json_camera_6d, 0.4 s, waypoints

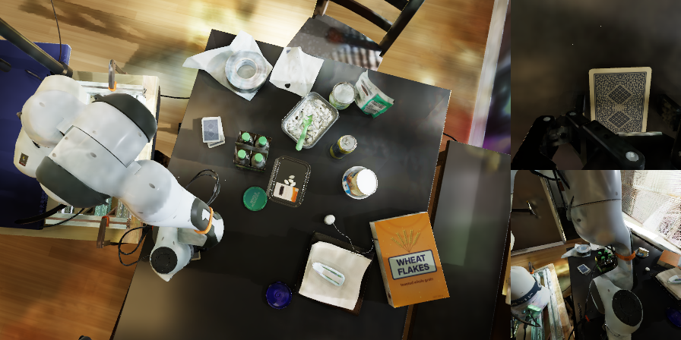R -230 271 1179, 0 12 99, 99 -10 1, 81. Camera 1207, 0 -13 -99
{"arm": {"position": [-0.230, 0.271, 1.179], "rotation": [-0.105, -0.987, 0.122, 0.994, -0.105, 0.010], "gripper": 0.081}}

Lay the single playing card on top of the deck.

{"arm": {"position": [-0.230, 0.271, 1.181], "rotation": [-0.131, -0.984, 0.121, 0.991, -0.128, 0.032], "gripper": 0.067}}
